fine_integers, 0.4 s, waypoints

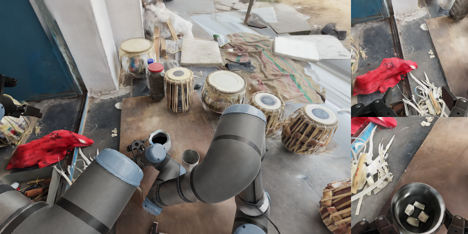R 362 171 67, 26 48 -84, 66 -72 -21, 78. L 381 528 420, 49 -2 -87, -2 -100 2, 87. Camera -106 -54 938, 69 1 -72, 2 -100 1
36233,17112,6655,-25374,-9023,-5877,7791,38128,52848,41999,30195,-152,7822,8703

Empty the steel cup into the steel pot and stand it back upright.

38434,13361,11394,-26717,-5317,-1797,3830,38129,52849,42002,30194,-152,7823,8704
